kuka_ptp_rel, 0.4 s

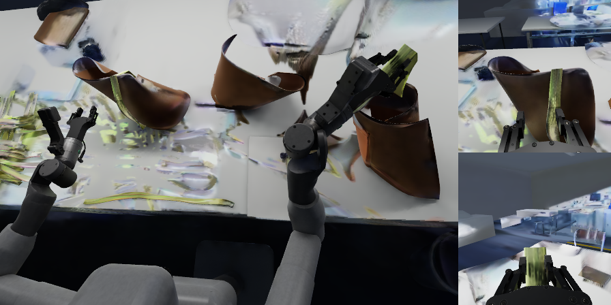R joints 52 18 -4 -105 17 59 -56, 528 -471 591, 60 -77 21, -79 -62 -1, 25. L joints -52 82 46 -109 -94 17 32, 588 408 370, 98 8 -20, 9 -100 0, 44. Camera 151 -209 1021, 38 15 -91, 5 -99 -15

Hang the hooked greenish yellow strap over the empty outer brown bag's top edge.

R: PTP_REL {A1 -10.86, A2 0.85, A3 2.02, A4 -2.27, A5 0.41, A6 -8.06, A7 1.18}
R: GRIP(0.0)
L: GRIP(44.9)
